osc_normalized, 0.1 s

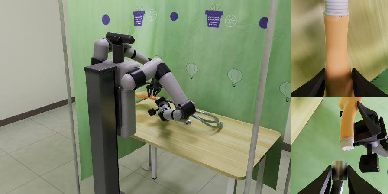R 404 16 137, 77 63 2, -36 42 83, 23. L 443 141 122, -46 -6 -88, -83 38 41, 38. Camera -1067 -1057 823, 72 60 -34, 64 -77 0

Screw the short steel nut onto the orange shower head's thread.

[0.005, 0.010, 0.002, -0.021, -0.029, 0.016, 1.00, 0.000, 0.000, 0.000, 0.000, 0.000, 0.000, 1.00]
